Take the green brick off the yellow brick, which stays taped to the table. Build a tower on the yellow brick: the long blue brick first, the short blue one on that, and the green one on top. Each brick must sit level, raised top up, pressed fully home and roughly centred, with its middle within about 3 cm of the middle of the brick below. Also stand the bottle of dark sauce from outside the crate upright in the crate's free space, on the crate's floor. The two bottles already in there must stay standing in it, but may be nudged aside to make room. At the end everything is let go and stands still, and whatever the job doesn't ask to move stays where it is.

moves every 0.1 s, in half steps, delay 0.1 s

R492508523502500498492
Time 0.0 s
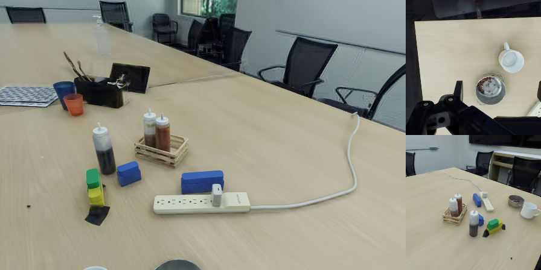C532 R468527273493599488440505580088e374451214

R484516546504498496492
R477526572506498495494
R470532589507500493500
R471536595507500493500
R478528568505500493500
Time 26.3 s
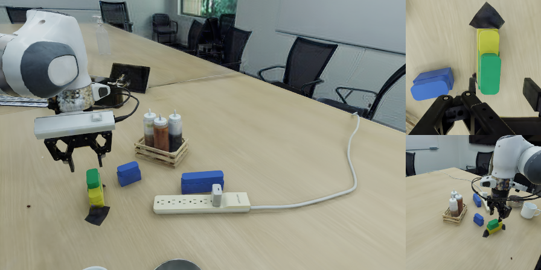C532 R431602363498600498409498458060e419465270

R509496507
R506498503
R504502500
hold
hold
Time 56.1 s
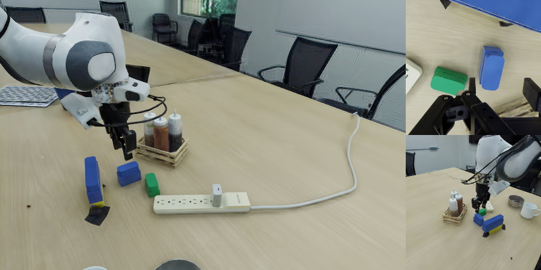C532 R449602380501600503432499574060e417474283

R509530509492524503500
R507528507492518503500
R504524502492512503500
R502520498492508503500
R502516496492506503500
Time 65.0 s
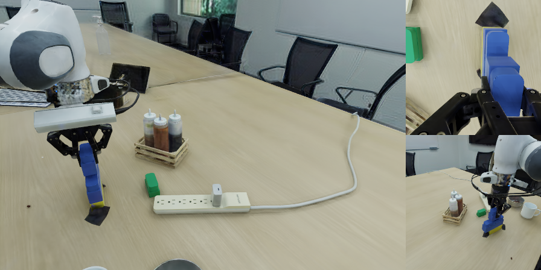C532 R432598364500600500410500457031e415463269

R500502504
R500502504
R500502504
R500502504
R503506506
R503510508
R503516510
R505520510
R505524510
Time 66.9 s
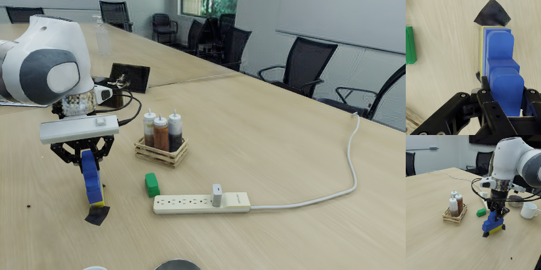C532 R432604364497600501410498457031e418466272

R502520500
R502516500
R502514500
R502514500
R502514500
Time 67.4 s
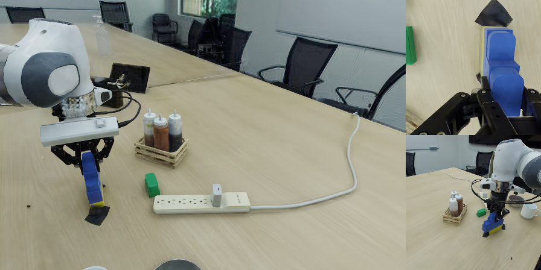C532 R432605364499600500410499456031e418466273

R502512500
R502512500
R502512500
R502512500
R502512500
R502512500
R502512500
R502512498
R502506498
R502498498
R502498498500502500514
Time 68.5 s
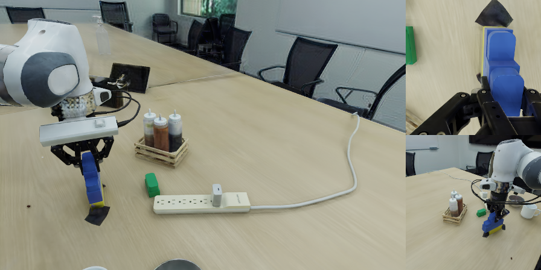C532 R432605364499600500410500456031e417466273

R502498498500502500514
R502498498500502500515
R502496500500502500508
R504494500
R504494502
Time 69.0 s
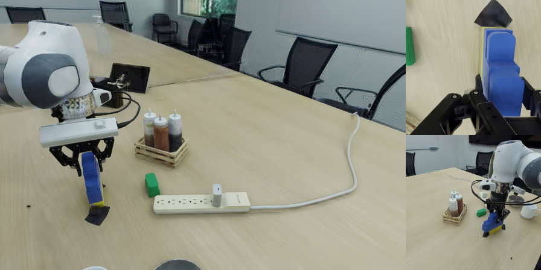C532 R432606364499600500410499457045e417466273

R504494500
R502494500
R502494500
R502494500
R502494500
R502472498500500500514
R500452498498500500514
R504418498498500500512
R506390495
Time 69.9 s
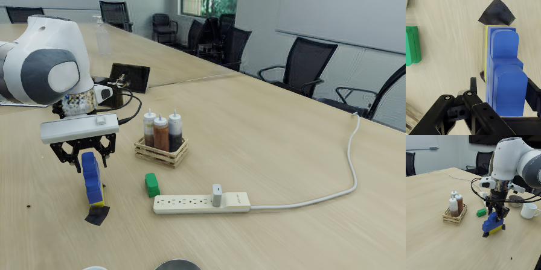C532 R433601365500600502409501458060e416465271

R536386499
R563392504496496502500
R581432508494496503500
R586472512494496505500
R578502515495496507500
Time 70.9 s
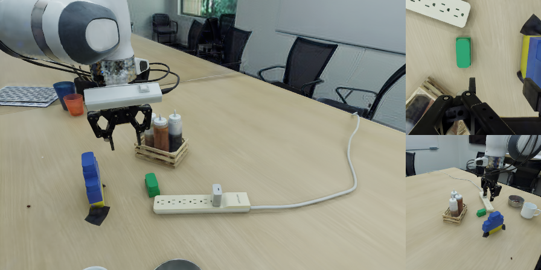C532 R458590369501600501408501460060e421466270

R549590526498494502500
R536570525
R528562523
R524554522
R522548520
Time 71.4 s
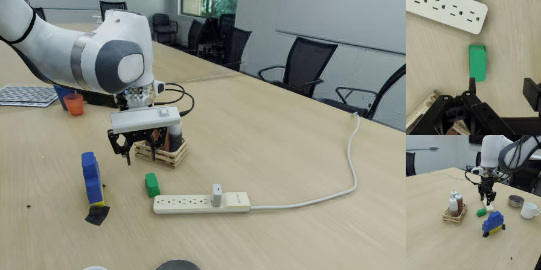C532 R465601371500600500408500460060e428474275

R520546516
R516542517
R513538515
R513536513
R511534513
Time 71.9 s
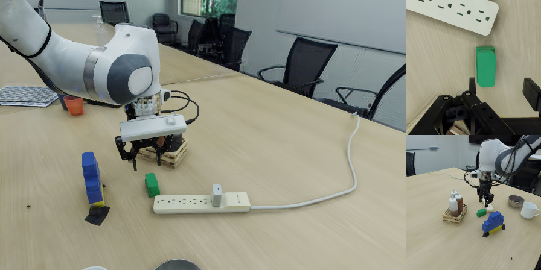C532 R467606372500600500408500460060e431478277

R511534511
R511532511
R509528511
R505524510
R503520510
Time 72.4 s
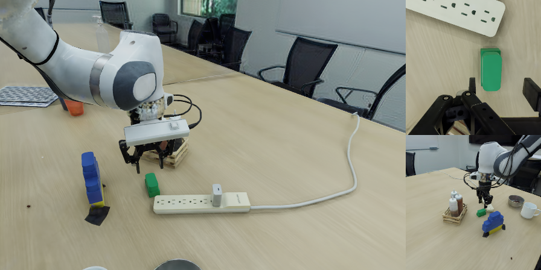C532 R469609372500600500408500460060e432480278

R503518508
R503516508
R503516506
R501516506
R500512504
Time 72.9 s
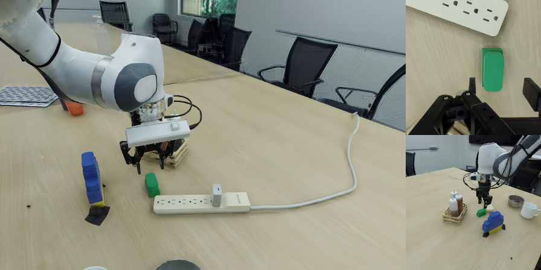C532 R469610373500600500409500458060e432481279

R500506504
hold
hold
R500496498
R500498498
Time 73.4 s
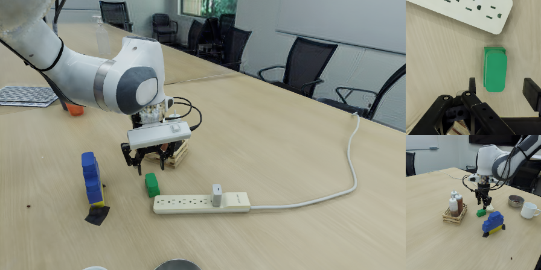C532 R469611374500600500410500457060e433482280

R500498496
R500498496
R500498496
R500498496
R500498496
R498498496
R498518496
R498540498
R498560498
R498576500
R498574504
R499564506
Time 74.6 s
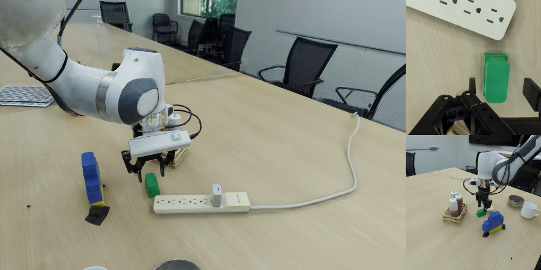C532 R469620372500600499410499457060e434485282

R501546510
R501532514
R503518514
R503512514
R503508512
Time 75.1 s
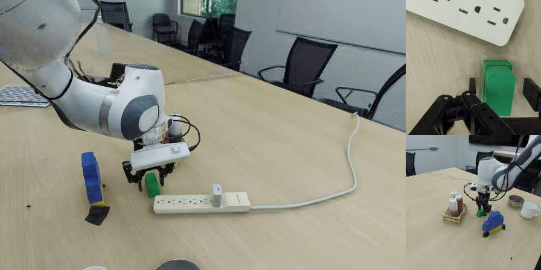C532 R469625372499600499410499456060e435489284

R503506510
R501508510502504500460
R501508510502504500460
R501508508502504500460
R501506506500504500460
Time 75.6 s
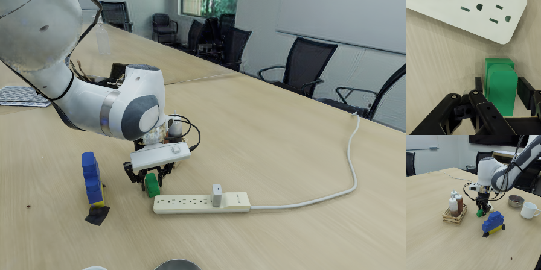C532 R469626373499600500410499457037e435489284

R500504504500502500463
R500502502500502500469
R500502498500500500469
R500502498500500500469
hold
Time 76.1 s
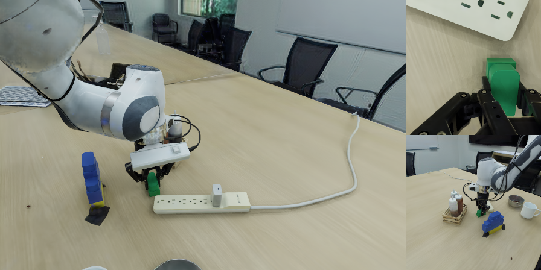C532 R469626374500600500409500458031e434488284

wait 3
R498478498
R498452496
R485412493
R471372489
R446344479
R445372469494500505490
R432370456494500505490
R417376448494500505490
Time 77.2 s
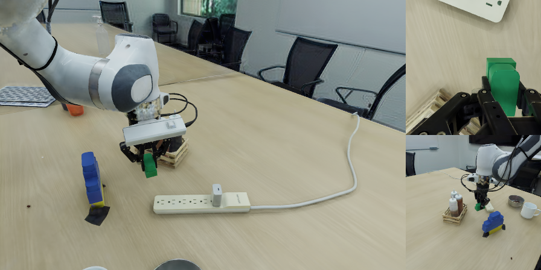C532 R466607377502600502410503457031e429479279

R400372443495500507490
R419400445494500505490
R416422442494500505490
R412446440494502505490
R404460441494502505490
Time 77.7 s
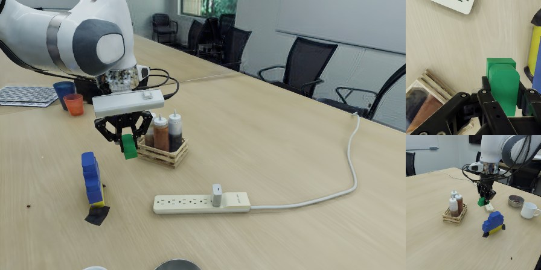C532 R453592373501600502410502457031e421468273

R419466447494502505490
R427476453
R438484458
R442490461
R447492469
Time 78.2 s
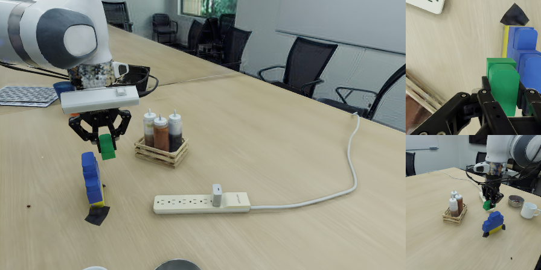C532 R441591368500600499410500457031e416464270

R453490472
R460488476
R464486477
R466486477
R466484479
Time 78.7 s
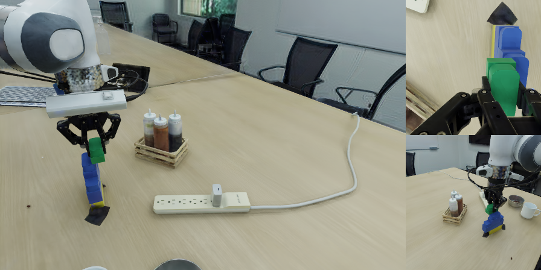C532 R436592367500600499410500457031e415463269

R466486479
R470484479
R474484480
R480484480
R482484482
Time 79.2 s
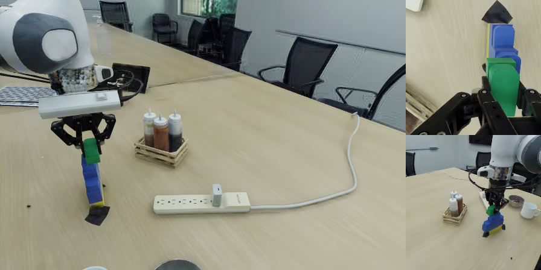C532 R434592366500600499410500457031e413462269

R482484482
R482484484
R487484485
R493486489
R499492492
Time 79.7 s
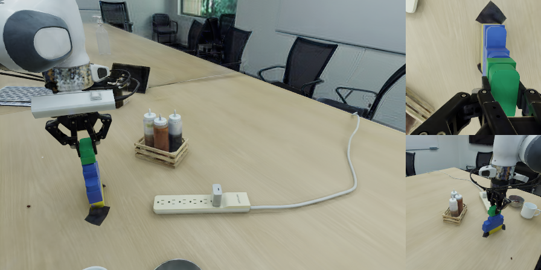C532 R432591365500600499409499458031e412461267

R502498496
R504502500
R502504504
R501504506
R501504506
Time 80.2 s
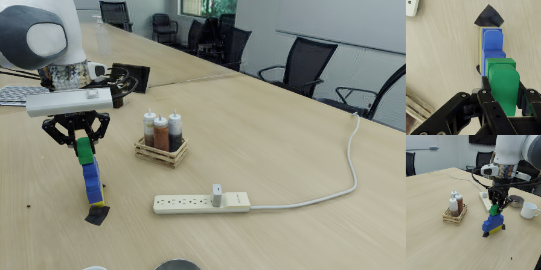C532 R432590363500600500409500458031e411460266

R499504506
R499504506
R501504506
R501504506
R501504506
R501502506
R503500506
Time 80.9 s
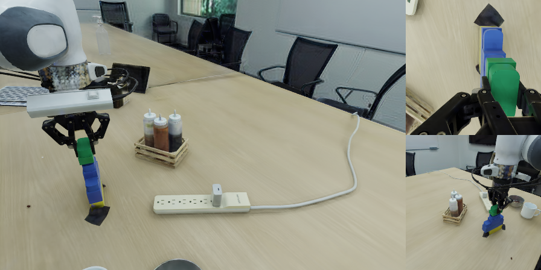C532 R432591364499600500410499457031e411460266

R502500504
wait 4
R500504500
R500508504
R500514504
R503518506
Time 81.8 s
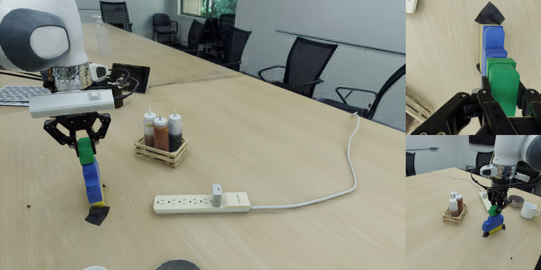C532 R432591364499600500410499457031e412461267

R503520506
R505522506
R504524502
R504526500
R502524500
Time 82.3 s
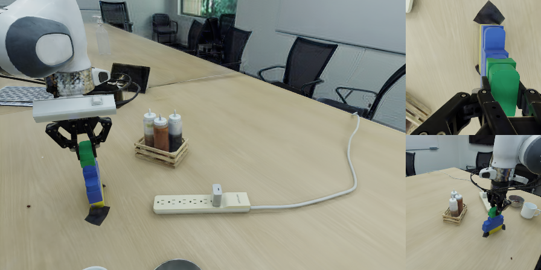C532 R432594364498600499410498457031e414462268

R502526500
R500528498
R500522498
R500522498
R500522498
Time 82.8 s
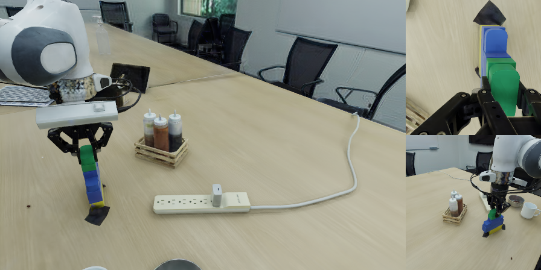C532 R432597364497600499410497457031e415463269

R500518498
R498518498
R498516498
R498516498
R498516496
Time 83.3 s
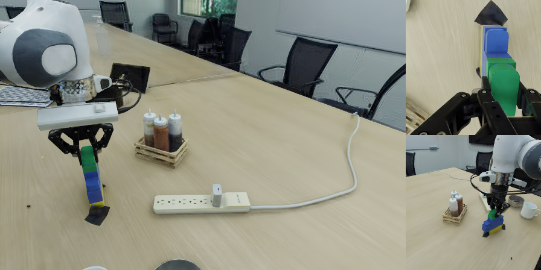C532 R432597364498600499410498457031e415463270

R498516496
R498516496
R498516496
R498516496
R498516496
R498516496
R498516496
R498516496
R498506496
R498498496
R498498496502502498515
R498498496502502498515
R498498496502502498515
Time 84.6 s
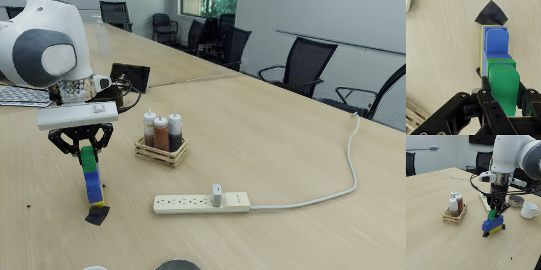C532 R432597365498600500410498457037e415463270

R497498494502502498509
R497498492
R499496492
R499494494
R501492494
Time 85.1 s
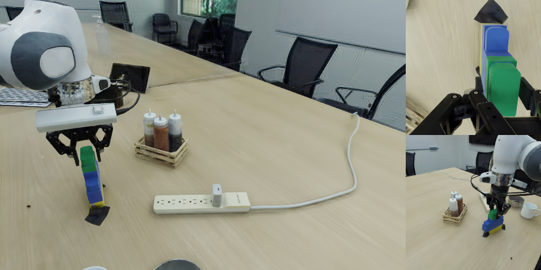C532 R431598365498600500410498457046e415463270

R503492494
R504492496
R502494496
R502480498
R500464498
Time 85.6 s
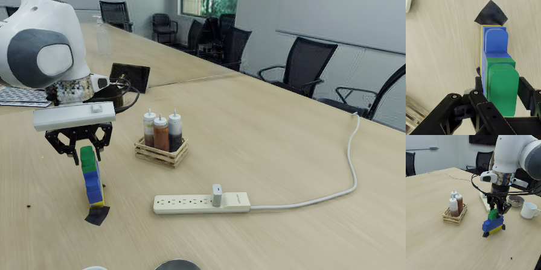C532 R432597364499600501410500457046e413462268

R500436498
R496412496
R493390493494498503500
R491376491494496503500
R493408493494494505500
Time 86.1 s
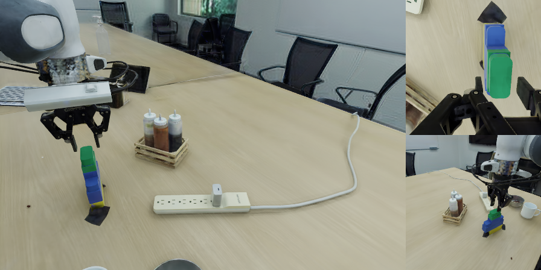C532 R433582365502600502409502459046e408458264

R493444495496494504500
R495480494495494507500
R496502496495496509500
R496508496495496509500
R494506499495496509500
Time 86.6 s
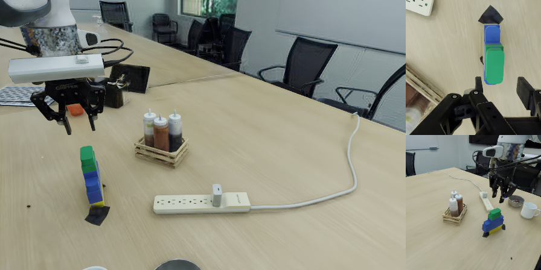C532 R433575364502600502409503459046e404455259

R494506503497496506500
R497504506499496506500
R499502510
R501500508
R501498506
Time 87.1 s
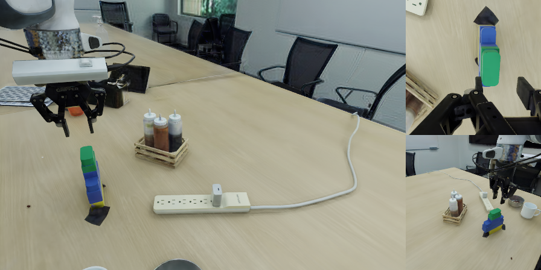C532 R432576364499600500410499457046e405455260

R500498504
hold
hold
hold
hold
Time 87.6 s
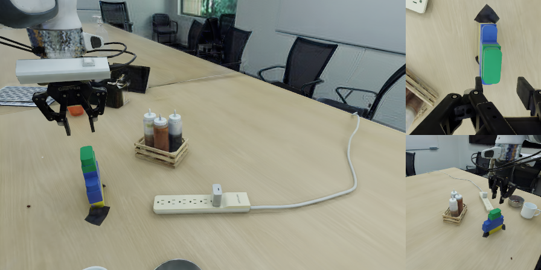C532 R432575364499600500410499457046e406456260

hold
hold
hold
hold
hold
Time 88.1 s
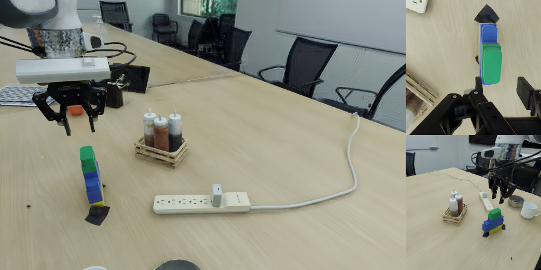C532 R432575364499600500410499457046e406456260

hold
hold
hold
hold
hold
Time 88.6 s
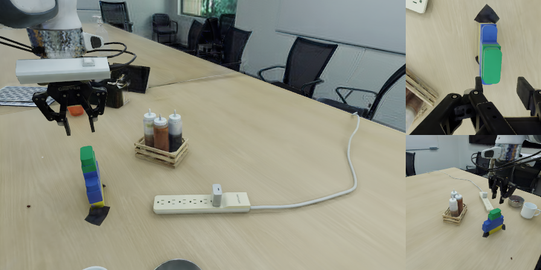C532 R432575364499600500410499457046e406456260

done
